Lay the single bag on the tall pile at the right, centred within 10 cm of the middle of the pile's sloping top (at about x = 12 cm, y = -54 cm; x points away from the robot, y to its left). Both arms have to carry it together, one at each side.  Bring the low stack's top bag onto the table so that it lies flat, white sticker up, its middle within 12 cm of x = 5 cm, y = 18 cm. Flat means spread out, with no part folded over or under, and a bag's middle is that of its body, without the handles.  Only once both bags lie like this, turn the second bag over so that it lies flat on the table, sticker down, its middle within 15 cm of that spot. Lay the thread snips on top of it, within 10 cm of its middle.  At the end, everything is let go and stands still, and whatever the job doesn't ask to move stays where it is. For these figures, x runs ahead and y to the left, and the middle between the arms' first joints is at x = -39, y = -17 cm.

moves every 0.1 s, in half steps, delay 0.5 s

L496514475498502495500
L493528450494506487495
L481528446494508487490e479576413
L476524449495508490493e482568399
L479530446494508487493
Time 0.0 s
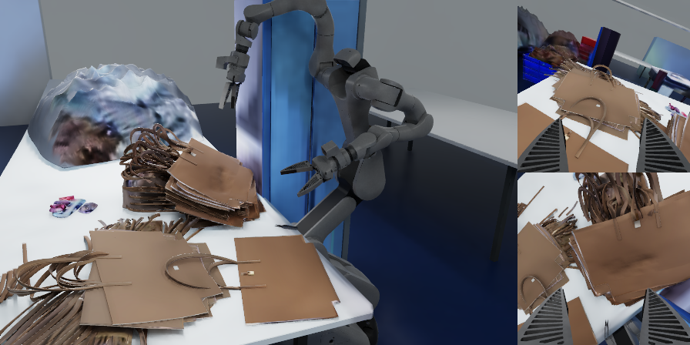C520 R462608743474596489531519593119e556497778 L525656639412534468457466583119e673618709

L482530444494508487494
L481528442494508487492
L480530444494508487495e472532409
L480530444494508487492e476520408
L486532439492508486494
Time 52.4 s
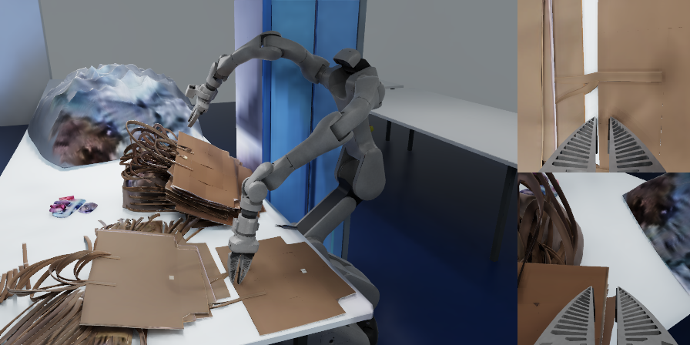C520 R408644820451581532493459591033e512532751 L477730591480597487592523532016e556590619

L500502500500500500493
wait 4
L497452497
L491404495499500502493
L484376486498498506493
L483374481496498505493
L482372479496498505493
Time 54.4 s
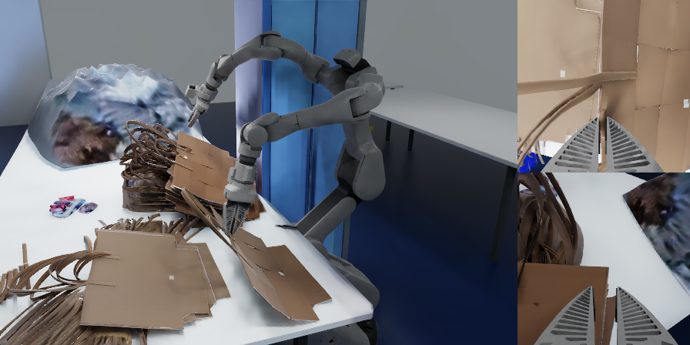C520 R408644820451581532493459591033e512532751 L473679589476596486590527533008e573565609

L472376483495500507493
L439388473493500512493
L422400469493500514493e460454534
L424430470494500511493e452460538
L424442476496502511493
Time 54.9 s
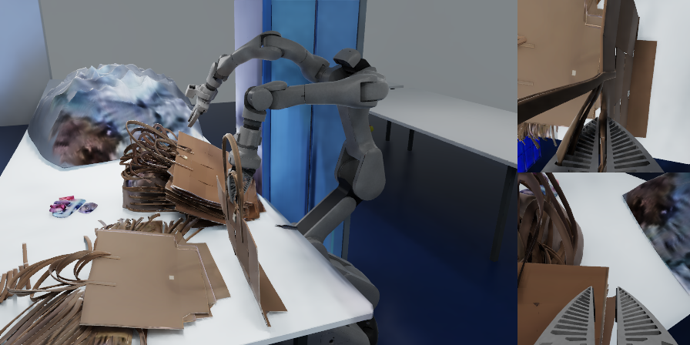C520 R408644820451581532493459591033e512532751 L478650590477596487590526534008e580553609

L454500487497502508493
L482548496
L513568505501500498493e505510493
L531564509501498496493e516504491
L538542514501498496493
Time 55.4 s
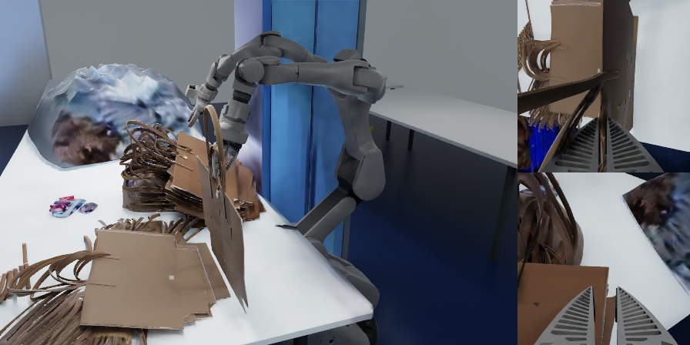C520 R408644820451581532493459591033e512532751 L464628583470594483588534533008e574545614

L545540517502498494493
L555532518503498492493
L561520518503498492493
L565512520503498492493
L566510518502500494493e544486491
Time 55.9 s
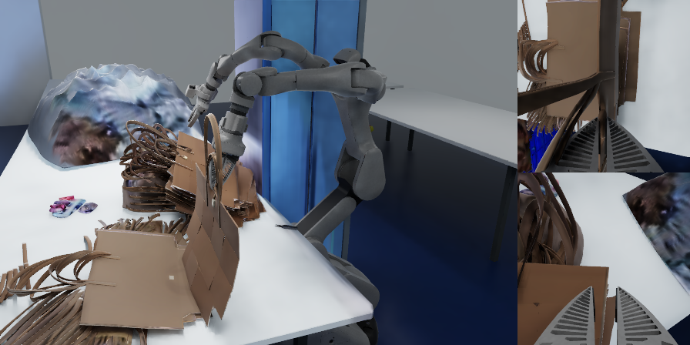C520 R408644820451581532493459591033e512532751 L464640584470594483588534532008e573546614

L562518516501500496493e541488492
L547514517501498498493
L543530516
L544544514501498498493
L543546511500500496493
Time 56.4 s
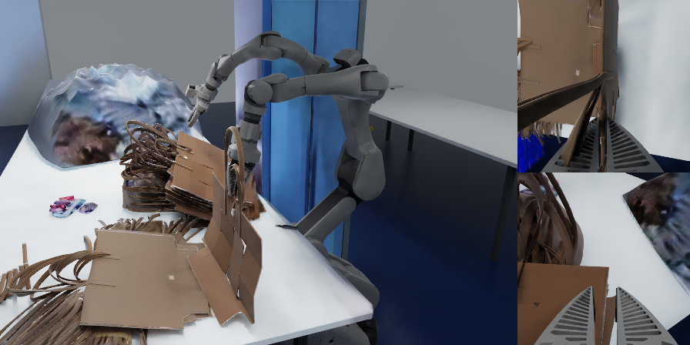C520 R408644820451581532493459591033e512532751 L480649590478596486591526533008e581548610

L541546511
L543550511500498496493
L543550511e511504498
L543550511501500496493e511502498
L536538513
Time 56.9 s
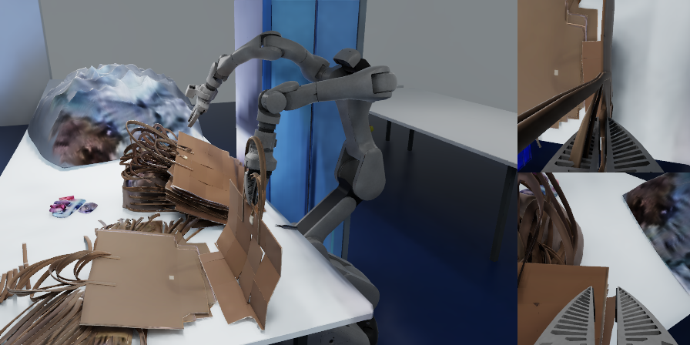C520 R408644820451581532493459591033e512532751 L493658596482598488592521534008e589548608

L536542513501500498493
L540548513
L541550511500498496493
L542550513e501508498
L543550511500500496493
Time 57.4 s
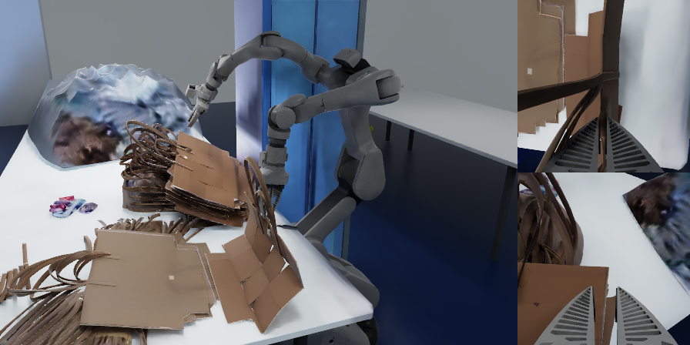C520 R408644820451581532493459591033e512532751 L505672599486598489593517534008e593552606

L536542513
L536546511499500497493
L542550513500498496493
L543552511500498496493
L545552512
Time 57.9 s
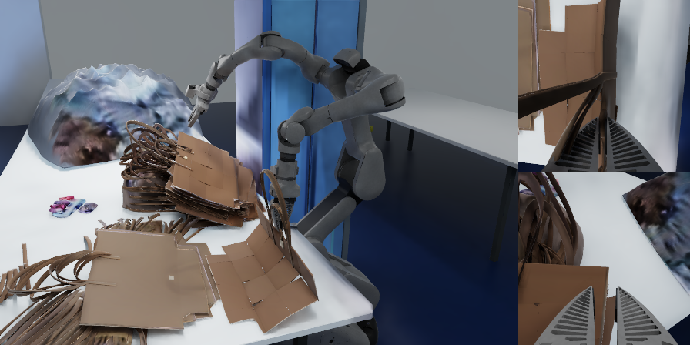C520 R408644820451581532493459591033e512532751 L517686604491599490593512534008e596556605

L550546514500500496493e498510499
L554540516500500494493e498506499
L545530512498500495493
L548530515498500493493
L558532517500500494493
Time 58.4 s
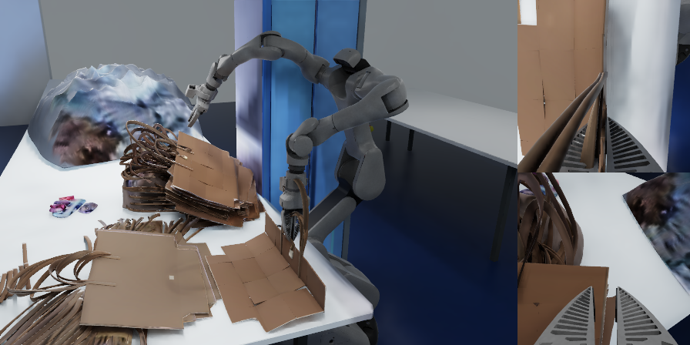C520 R408644820451581532493459591033e512532751 L527698608494599491593509535008e597560604

L558532517500500494493
L550536516500498496493
L548542515500500496493
L552542515502500494493
L533526508
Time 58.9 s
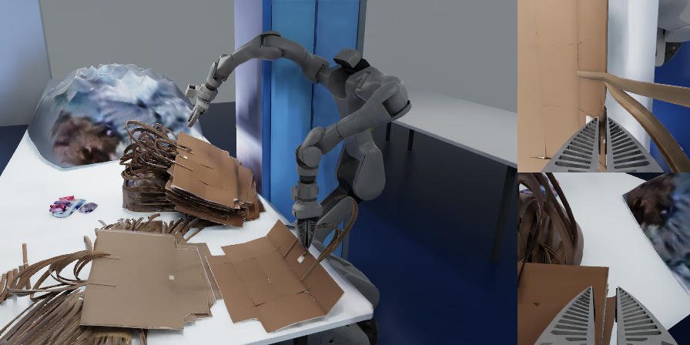C520 R408644820451581532493459591033e512532751 L542709613501600491594502534008e597564603

L519524505501500498493
L515528506
L519528507
L519524507501500496493
L514518503
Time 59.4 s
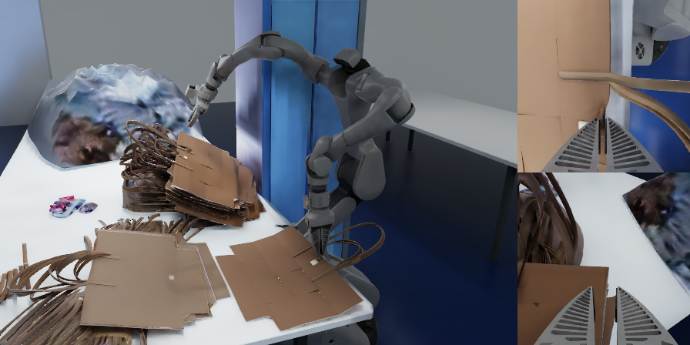C520 R408644820451581532493459591033e512532751 L555718618506600493594497535008e599569603

L512516502
L509512503
L506510502
L506510502
L506510502
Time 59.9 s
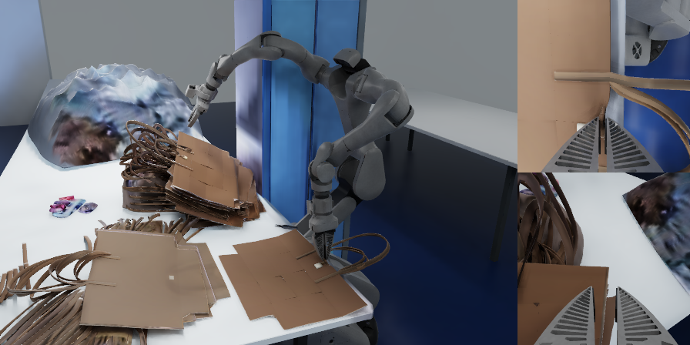C520 R408644820451581532493459591033e512532751 L559724619507600493594496535008e597571603

L506508502e485500501
L503504499e487498501
L497500497
L495498496
L495500496
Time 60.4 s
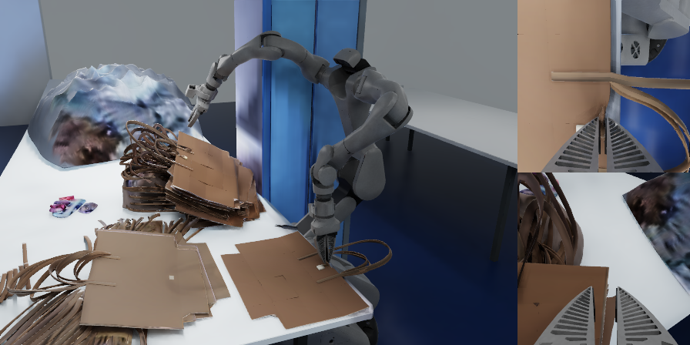C520 R408644820451581532493459591033e512532751 L561727620507600493594496534008e596573603

L495500496
L497500497
hold
hold
hold
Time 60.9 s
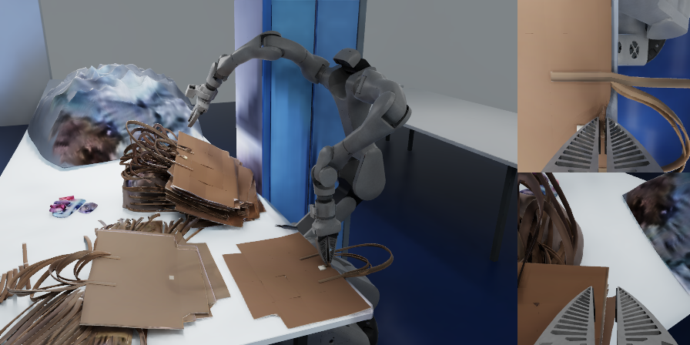C520 R408644820451581532493459591033e512532751 L562728620508599494594495535008e595573603

L498498499501500498523
L498498499501500498523
L500500500500500500518
L505502504
L503500503
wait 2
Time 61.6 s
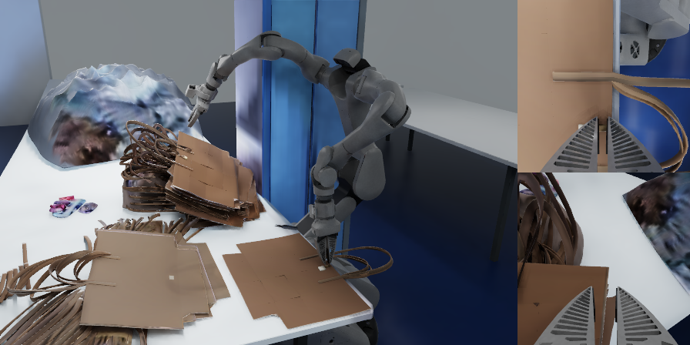C520 R408644820451581532493459591033e512532751 L561728620507600493594495535019e595572603

L493476512500492500500
L485454524500482500500
L479450535500476500500
L480456542502476501500
L486478550505478504500
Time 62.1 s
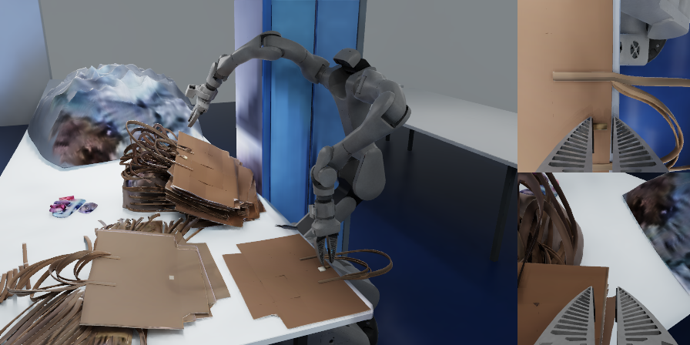C520 R408644820451581532493459591033e512532751 L562728620508600494594495535029e595572603

L485496558507478509500
L490504562508478507500
L494506562508478507500e491506501
L493506559508478507506
L480500561509480510506
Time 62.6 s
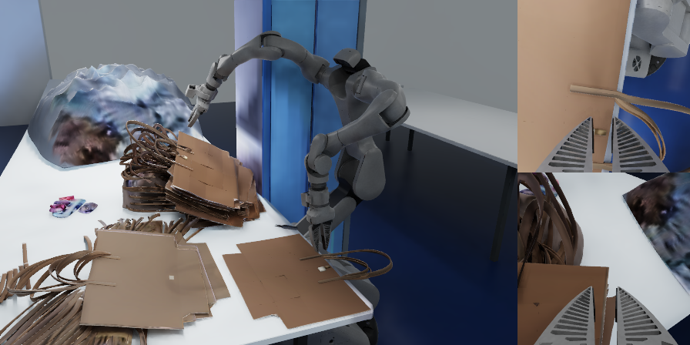C520 R408644820451581532493459591033e512532751 L556718628507600497587496550029e595570603

L478502565509480510500
L482504566509480510500
L481504563509480510500
L482502566510480508500
L480502565509480510500
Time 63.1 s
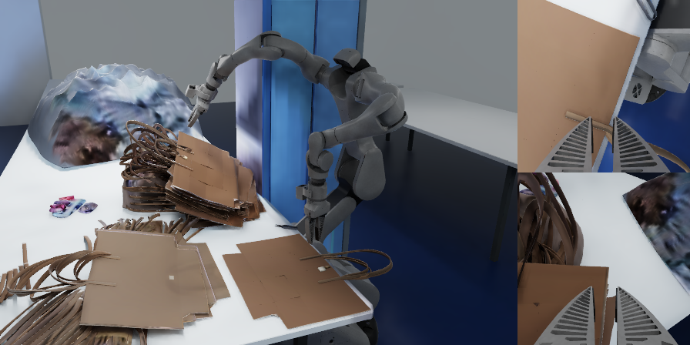C520 R408644820451581532493459591033e512532751 L551718644498600505575498566032e595573603

L478502566509480510505
L480500567511478510506
L478500566509478510500
L480500567509478510500e473522505
L478500566509480510500
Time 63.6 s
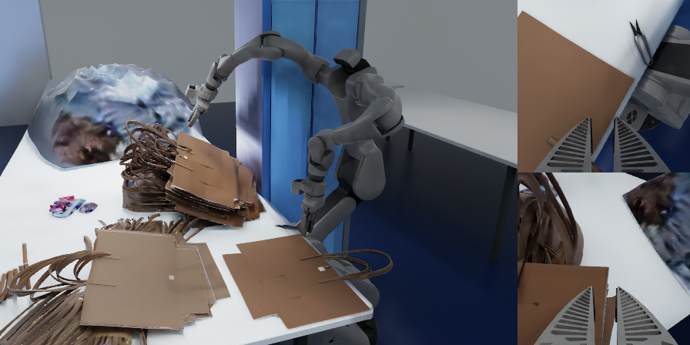C520 R408644820451581532493459591033e512532751 L545718660488599511561499579034e592576603

L480500567509480510500
L482502568511480510500
L495502543507488505500
L496508535504494501500
L486510538504494501500
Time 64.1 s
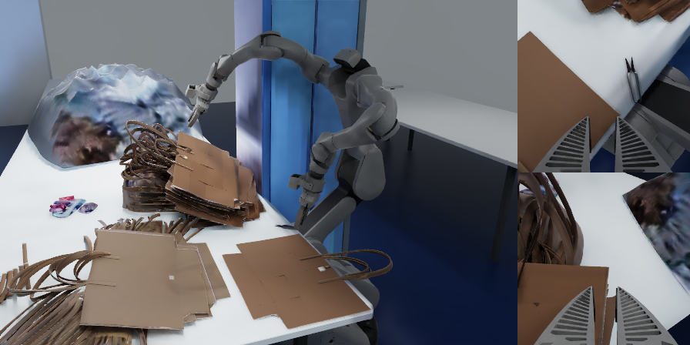C520 R408644820451581532493459591033e512532751 L539718676476596516545497589039e587582604

L488514538502494501500
L494510521
L498510516
L493512514
L493512514
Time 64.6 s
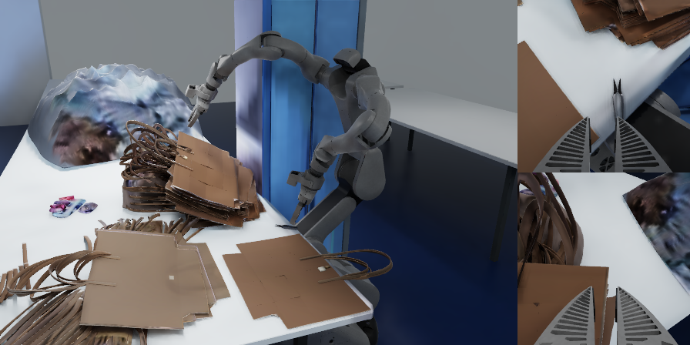C520 R408644820451581532493459591033e512532751 L534718689468593518534494594039e581588606

L496510511
L497508509
L495506509
L495506507
L495508507
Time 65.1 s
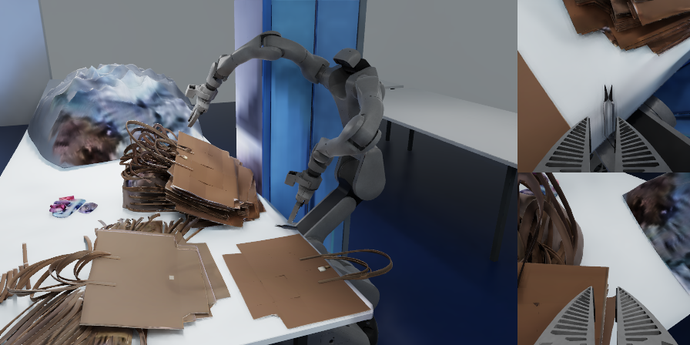C520 R408644820451581532493459591033e512532751 L532720695467593518533493594039e574593609

L496508505
L497504501
hold
L498502495
L498502495
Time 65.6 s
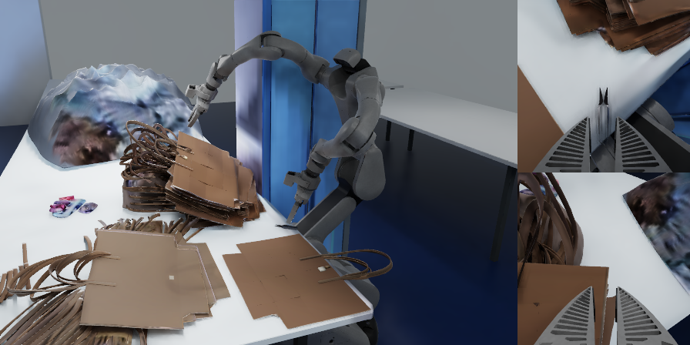C520 R408644820451581532493459591033e512532751 L532722698467593518533493594039e570595611

L497502497
hold
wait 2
L498504499
L497508501
L497510503500502500500
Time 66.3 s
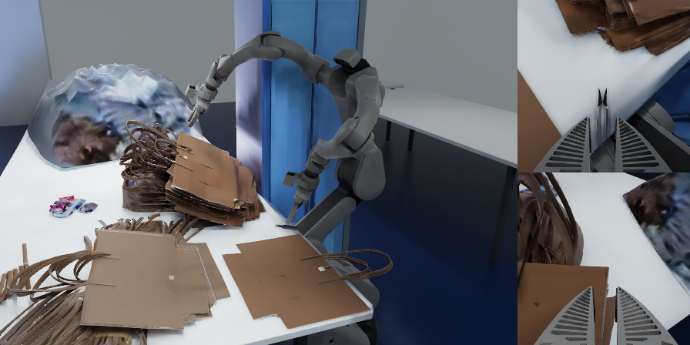C520 R408644820451581532493459591033e512532751 L531722699467593518533493594039e569596612

L496506505
L496506505
L498510506
L495512507499504502500
L495506507
L495506507
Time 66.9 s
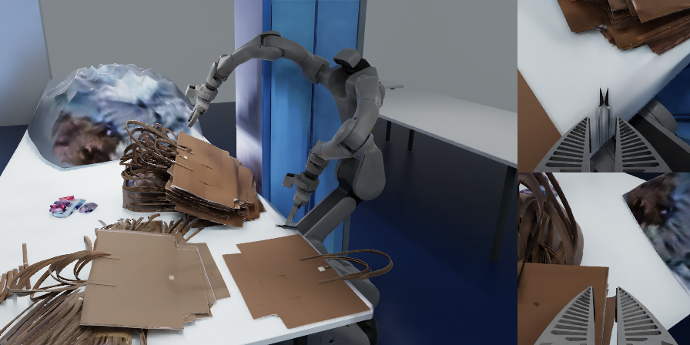C520 R408644820451581532493459591033e512532751 L531724698468593517532494594039e569597613

L494508504
L493508506
L495506507
L495506507e487496506
L496508505e487496506
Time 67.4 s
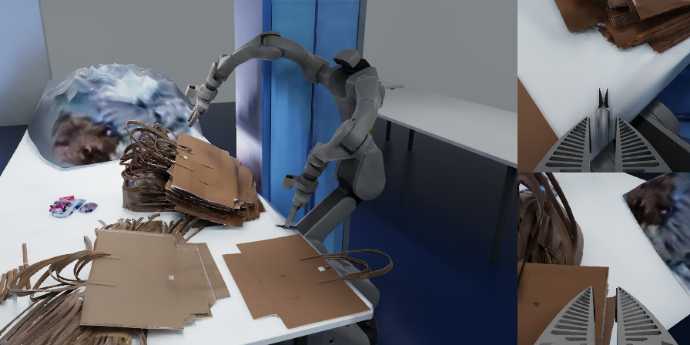C520 R408644820451581532493459591033e512532751 L530726699468593517534495594039e567598614

L492508504
L497506503
L499506504
L500506504
L500506504
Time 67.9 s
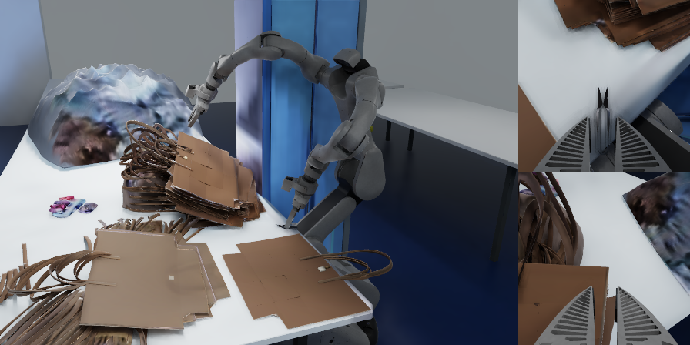C520 R408644820451581532493459591033e512532751 L530729699468593517534494594039e566599615

L500500500
L500500500500500500500
hold
hold
L501500503500500500490
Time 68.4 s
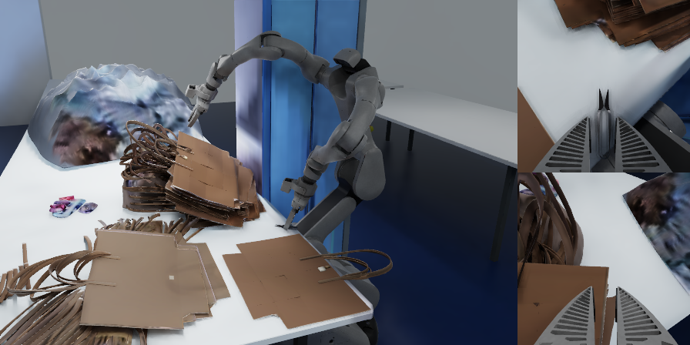C520 R408644820451581532493459591033e512532751 L529730699467593517534495594039e565599616

L501500503500500500490
L501500503500500500478
L500500500500500500484
L500500500500500500483
L499500502500500500488
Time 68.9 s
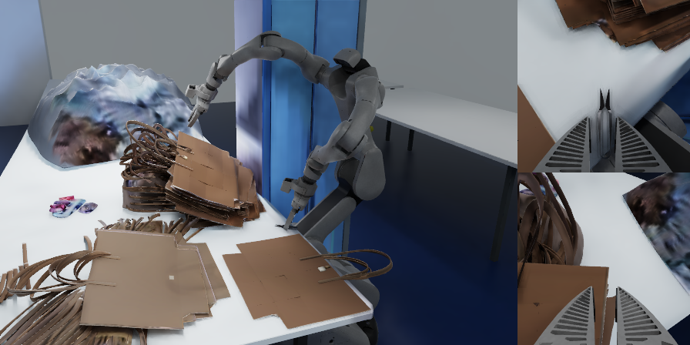C520 R408644820451581532493459591033e512532751 L529730699467593517533495594036e565599616

L499500502500500500489
L500500500500500500489
L501500498500500500489
hold
hold
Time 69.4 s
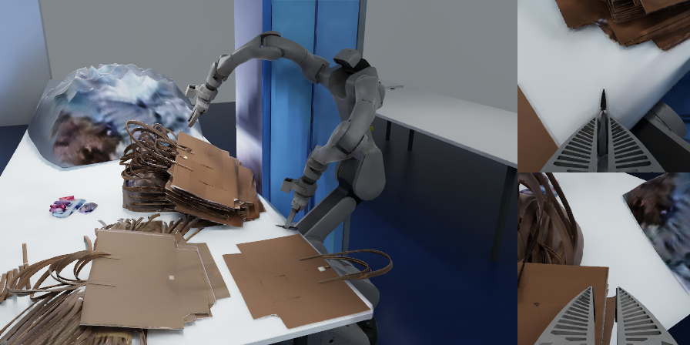C520 R408644820451581532493459591033e512532751 L529730699467593517533495594013e565599615

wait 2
L499478485
L497456467
L494452453
L492456446
L493474438
L491488431
L489496426
L488498421
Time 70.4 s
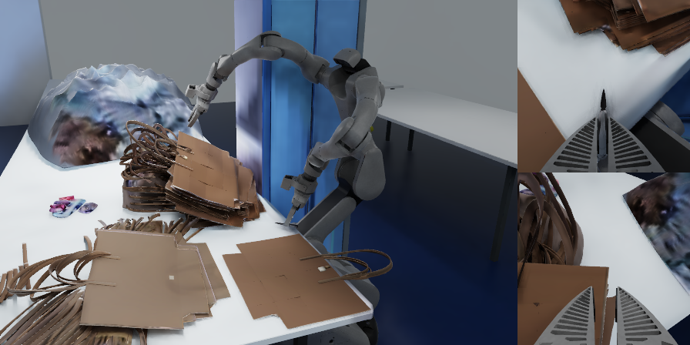C520 R408644820451581532493459591033e512532751 L528724695467593517533495594013e568594612

L490500422
L488500421
L490500422
L490502422
L492502423
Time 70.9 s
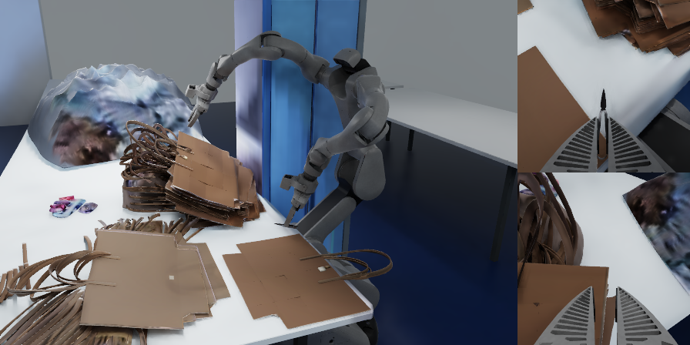C520 R408644820451581532493459591033e512532751 L527720681467593518534494594013e581585606

L494502423
L494500423
L494500423
L495502421
L495502421
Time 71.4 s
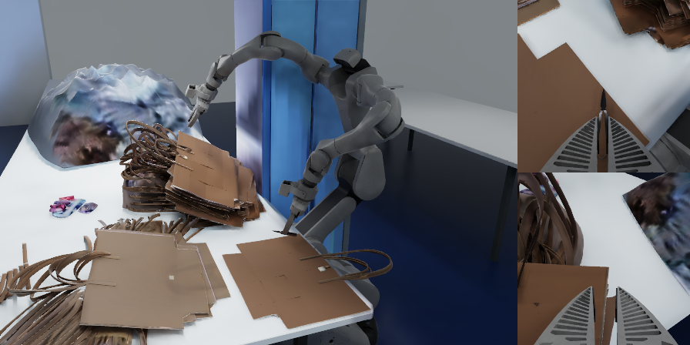C520 R408644820451581532493459591033e512532751 L525720663467593518534494594013e593580603

L492500423
L492500423
L494500423
L494500423
L492502424
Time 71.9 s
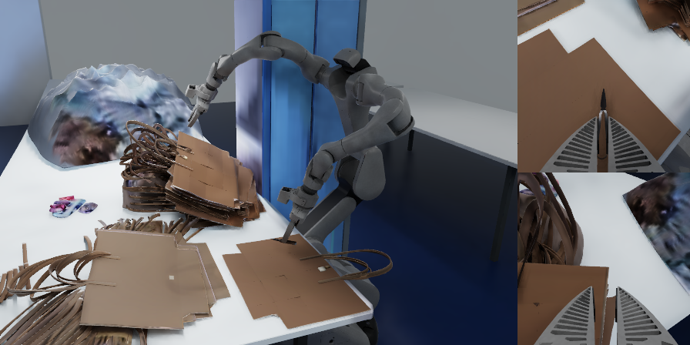C520 R408644820451581532493459591033e512532751 L523720646467593518534494594013e601577602

L491504426
L492514435
L493522449
L495524462
L499516478
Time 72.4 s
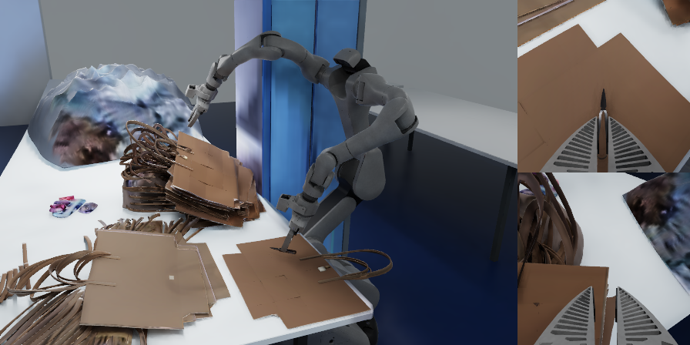C520 R408644820451581532493459591033e512532751 L522720629468593517534494594013e604576602

L500514483
L500516483
L500516483
L501512485e476496502
L500510487e476494502
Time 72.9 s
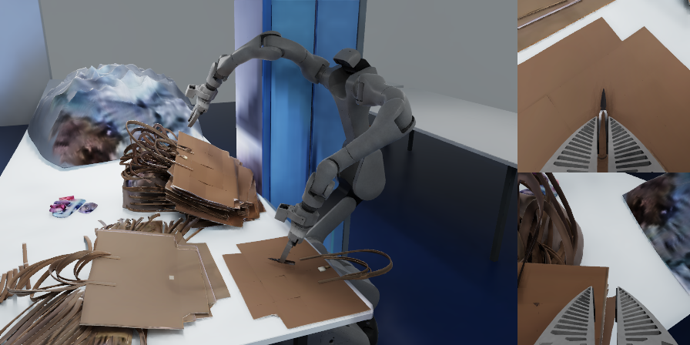C520 R408644820451581532493459591033e512532751 L520723616467593517533495594013e602577602

L478496484
L485500488
L499508491
L503508492
L501506496
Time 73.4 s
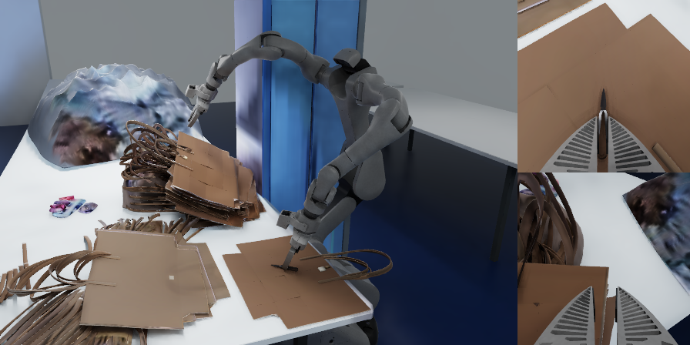C520 R408644820451581532493459591033e512532751 L522728613468593517533494594013e598578602

Le489496502
hold
L495496496
L497498497
hold
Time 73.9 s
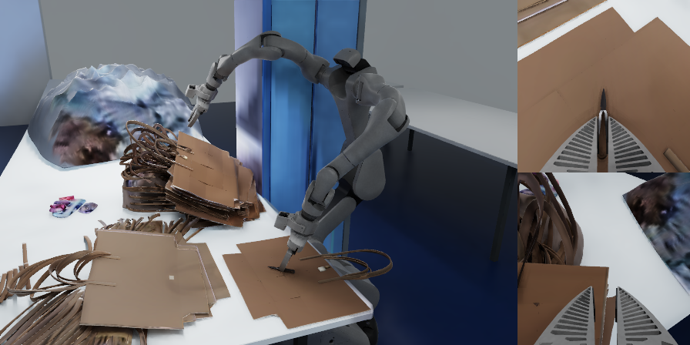C520 R408644820451581532493459591033e512532751 L519728610467593516533495594013e596577602

L501500496500500500531
L501498496500500500531
L501468498500500500524
L500440500
L500408500501500496500
